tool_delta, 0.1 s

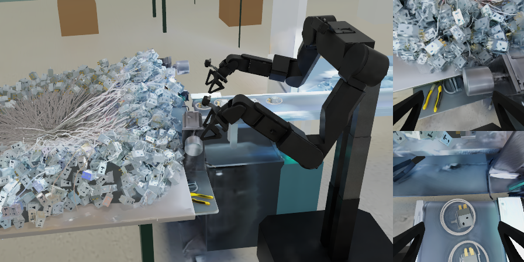R 62 960 2210, -66 75 -7, -12 -1 99, 99. L 30 859 1575, -73 67 11, 12 -4 99, 90. Camera 1031, 0 48 88, 100 0 0

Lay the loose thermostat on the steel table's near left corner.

R500500500500500500501 L521518523494490502495
